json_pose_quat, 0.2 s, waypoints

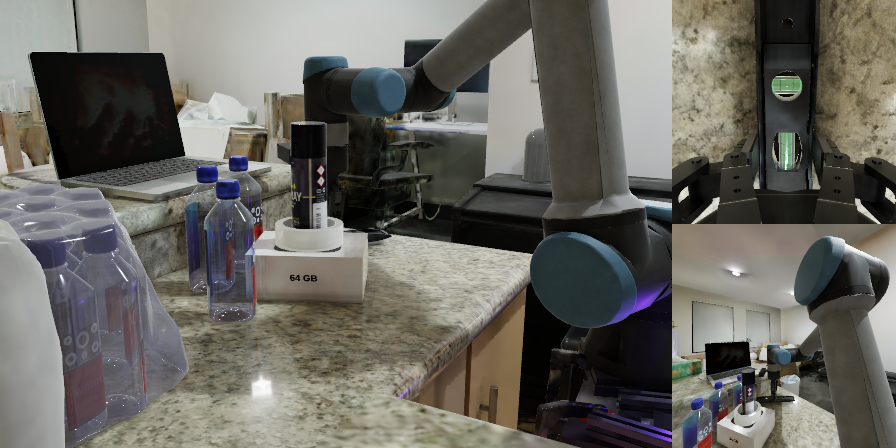R 487 -216 29, -1 0 -100, 48 -88 0, 37. Camera 246 921 325, 19 -95 -24, -98 -19 0
{"arm": {"position": [0.487, -0.216, 0.029], "rotation": [0.000, -0.969, -0.247, 0.003], "gripper": 0.037}}

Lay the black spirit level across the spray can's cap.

{"arm": {"position": [0.488, -0.217, 0.044], "rotation": [-0.002, -0.969, -0.247, 0.001], "gripper": 0.000}}
